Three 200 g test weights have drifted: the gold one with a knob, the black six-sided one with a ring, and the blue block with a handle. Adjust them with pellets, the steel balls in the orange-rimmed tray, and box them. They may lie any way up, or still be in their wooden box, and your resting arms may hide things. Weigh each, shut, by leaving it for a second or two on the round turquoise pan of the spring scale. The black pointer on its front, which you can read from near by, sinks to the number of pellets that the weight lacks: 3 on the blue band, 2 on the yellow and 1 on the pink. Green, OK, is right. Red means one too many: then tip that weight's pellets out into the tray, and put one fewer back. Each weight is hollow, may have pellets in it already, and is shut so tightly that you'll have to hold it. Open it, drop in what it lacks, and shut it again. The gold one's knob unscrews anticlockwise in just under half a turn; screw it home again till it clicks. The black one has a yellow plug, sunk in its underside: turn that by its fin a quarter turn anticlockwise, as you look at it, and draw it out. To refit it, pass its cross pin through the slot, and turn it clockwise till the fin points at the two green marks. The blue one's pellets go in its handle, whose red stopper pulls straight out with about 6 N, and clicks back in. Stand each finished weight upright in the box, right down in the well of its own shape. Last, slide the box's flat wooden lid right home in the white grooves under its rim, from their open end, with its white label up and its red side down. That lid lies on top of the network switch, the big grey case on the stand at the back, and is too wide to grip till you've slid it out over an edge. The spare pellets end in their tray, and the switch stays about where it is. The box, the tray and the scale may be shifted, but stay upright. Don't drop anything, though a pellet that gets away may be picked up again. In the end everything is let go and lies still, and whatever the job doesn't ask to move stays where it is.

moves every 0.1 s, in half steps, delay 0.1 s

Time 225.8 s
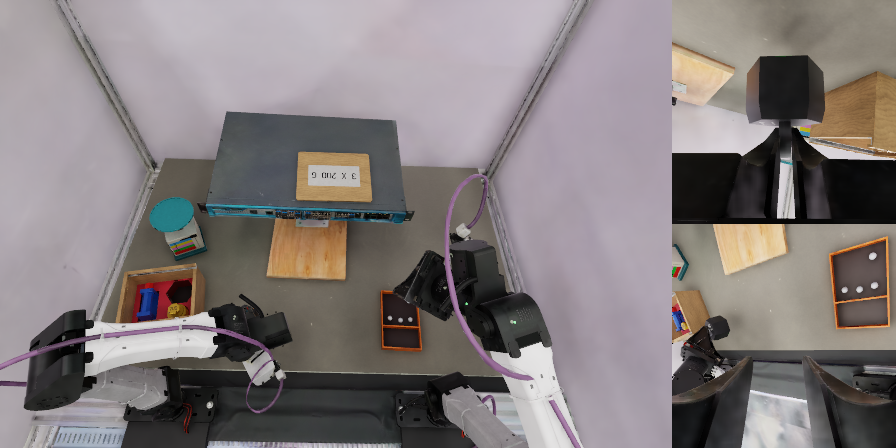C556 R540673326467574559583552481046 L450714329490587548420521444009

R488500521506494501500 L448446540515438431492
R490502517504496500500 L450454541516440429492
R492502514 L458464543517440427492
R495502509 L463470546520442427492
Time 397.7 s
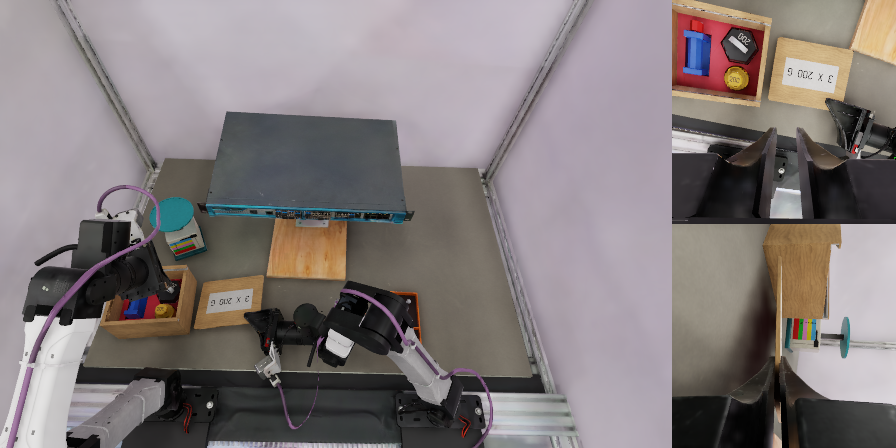C556 R448729330402517507484402512004 L416675330498582558595484526019

R492408502522502530497
R493416501521500528497
R496430500519500524497
R497448501514500519497
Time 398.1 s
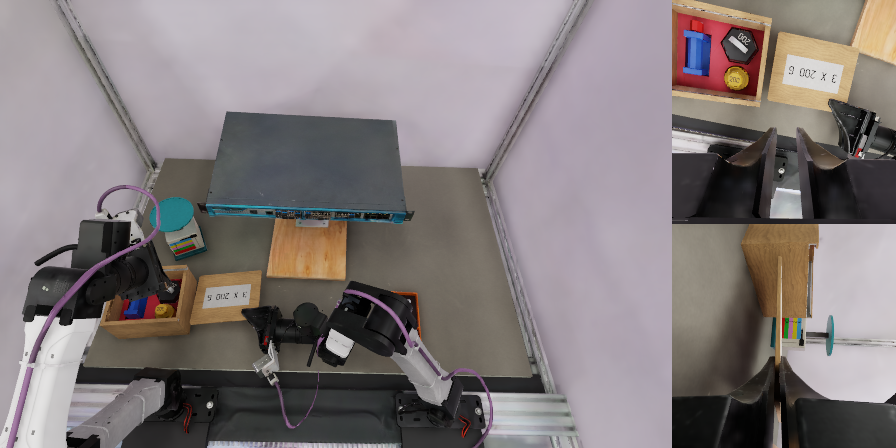C556 R447723331401511508489401507004 L416675330498582558595484526019

R499462502511500517497
R499472502507500513497
R499480502504500509497
R500492500
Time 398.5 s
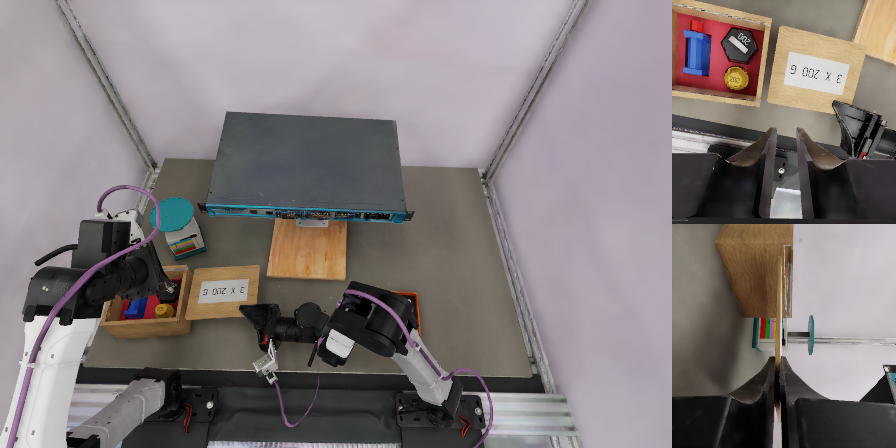C556 R447718331400504509496400502004 L416675330498582558595484526019

hold
R500506500
R500508500
R500510500
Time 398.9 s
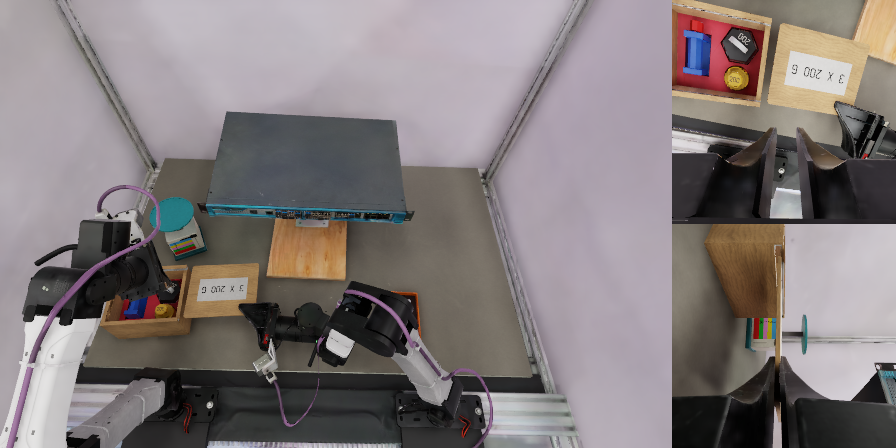C556 R447716331400502509498400501004 L416675330498582558595484526019

R500510500
R500508500
R500508500
R500508500
R500508500
R500508500
R500508500
R498508499
R496510500
R494510499
R492510498498498499497
R488508498
R486506497
R485500498
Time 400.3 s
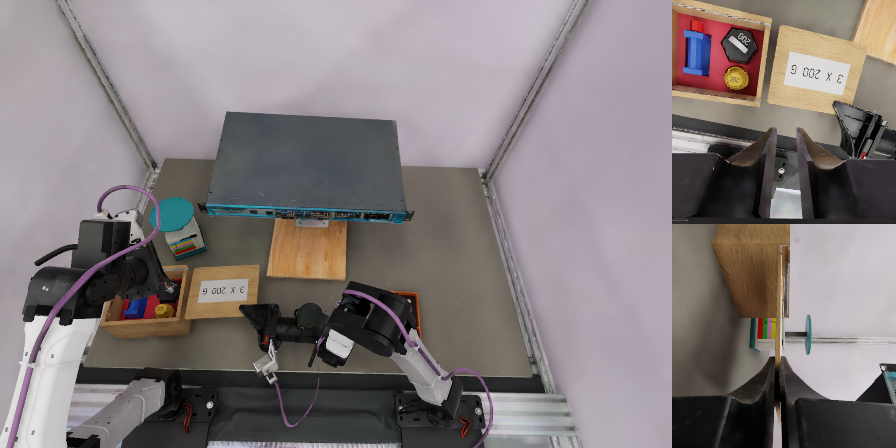C556 R447718331400503509497400502004 L416675330498582558595484526019

R482496499498498503497
R483492502
R485490503
R487492502
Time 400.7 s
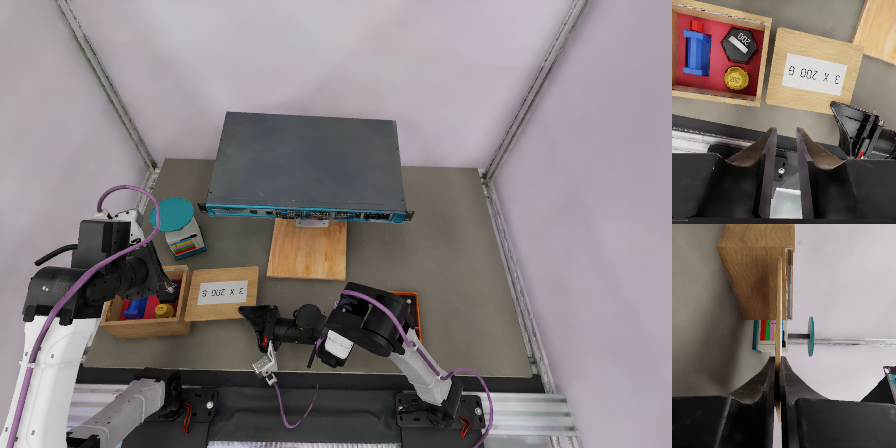C556 R446719330400504508496400502004 L416675330498582558595484526019

R487492502
R490492501
R493496501
hold
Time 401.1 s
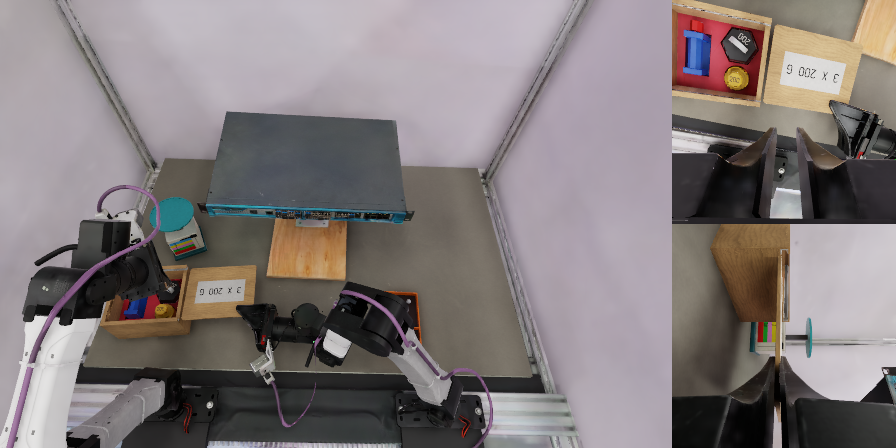C556 R445718331400502508498400502004 L416675330498582558595484526019

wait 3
R500498500
R498496499
R498494499502500501497
R497492498
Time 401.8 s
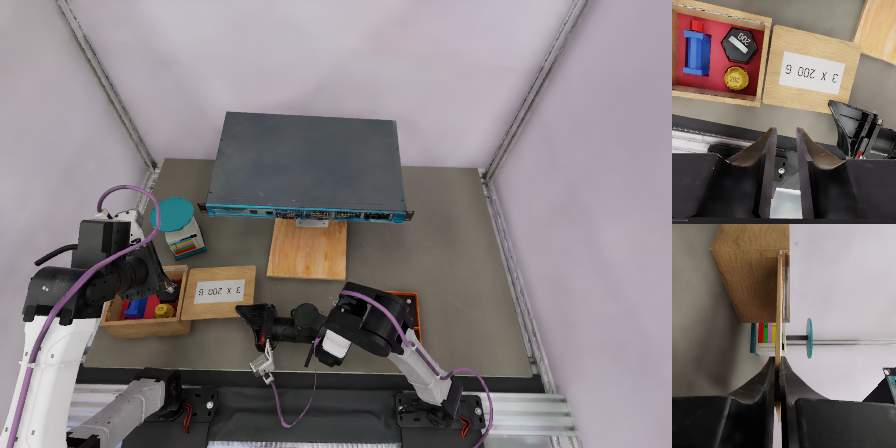C556 R444718331400503508498400503004 L416675330498582558595484526019

R497490501
R497490501
R499492502
R500492500
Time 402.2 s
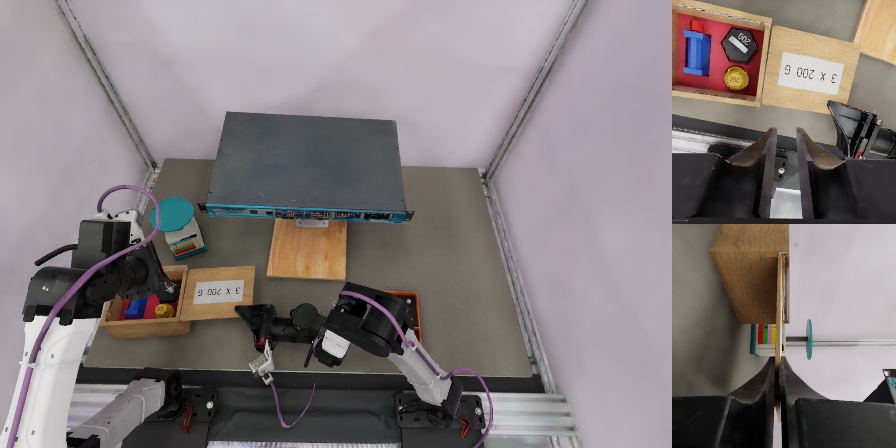C556 R444718330400502508498400503004 L416675330498582558595484526019

R500492500
R500492500
R500492500
R500492500
R500492500
R500492500
R500492500
R500492500
R500492500
R500492500
R500492500
R500494500
R500494500
R500496500
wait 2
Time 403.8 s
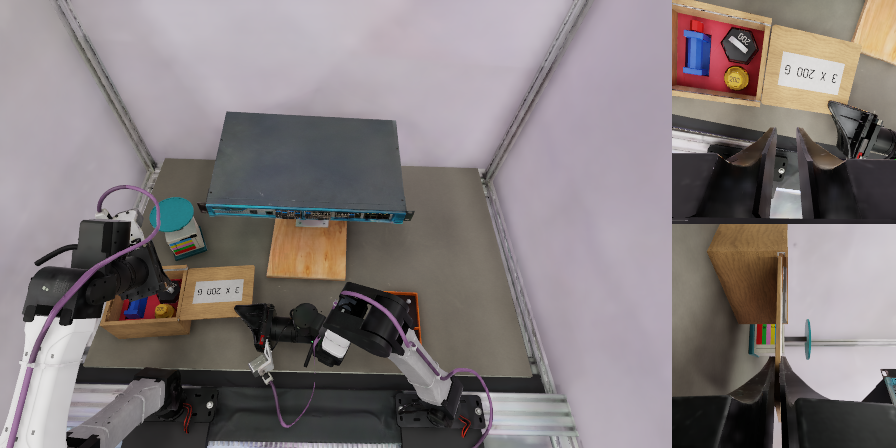C556 R444717330400502508498400503004 L416675330498582558595484526019

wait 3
R499500502
R499498502501500503497
R497498501
R496498503
R495498502
R492498502
R492500502
R491502500
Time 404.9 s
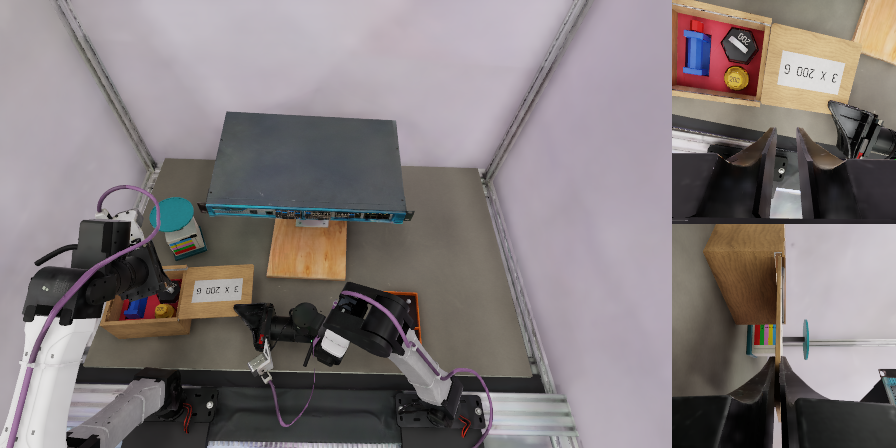C556 R443716331400501508499400502004 L416675330498582558595484526019

R491506500
R491508500500498500497
R489508499
R489510499
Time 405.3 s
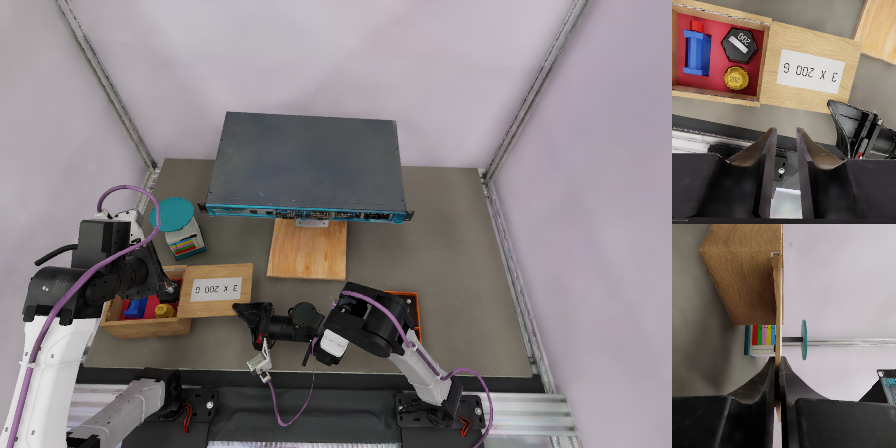C556 R443716331400501508499400502004 L416675330498582558595484526019

R489510499
R487510499501498503497
R485510498
R500500500500500500497
R500500500
